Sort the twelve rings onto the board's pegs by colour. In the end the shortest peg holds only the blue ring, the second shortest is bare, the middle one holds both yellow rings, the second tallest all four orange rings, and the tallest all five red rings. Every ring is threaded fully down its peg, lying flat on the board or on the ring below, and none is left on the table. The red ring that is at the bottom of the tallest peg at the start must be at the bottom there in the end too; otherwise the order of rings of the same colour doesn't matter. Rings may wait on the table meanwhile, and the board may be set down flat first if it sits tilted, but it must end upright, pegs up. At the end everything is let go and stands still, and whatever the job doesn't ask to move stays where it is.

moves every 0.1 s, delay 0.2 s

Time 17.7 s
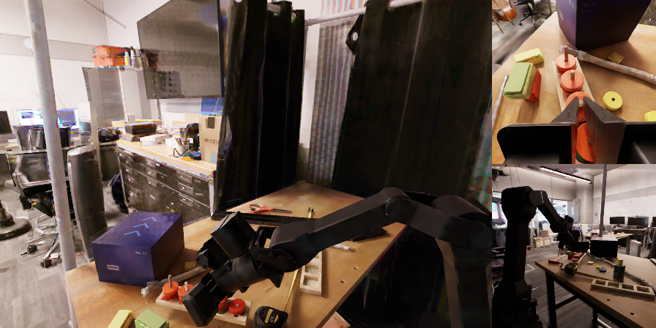C514 R473601363434564539551500586004

R500509500
R500508500
R500506500
R500505500
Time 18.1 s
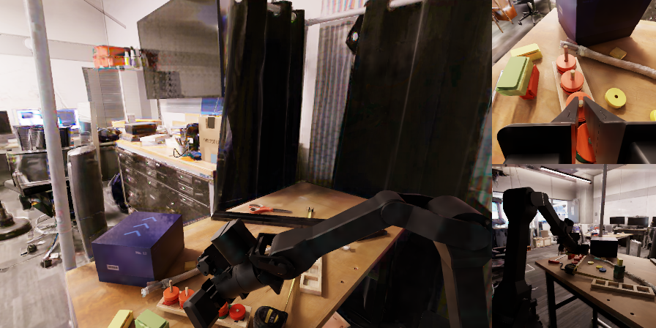C514 R473605363434564539551500586004

R500504500
R500504500
R500503500500500500540
R500501500500500500540
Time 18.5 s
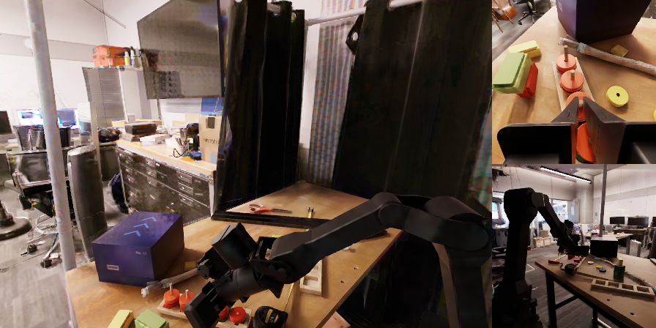C514 R473607363434564539551500586004

R500495500500500500540
R500489500500500500520
R500485500
R500487500
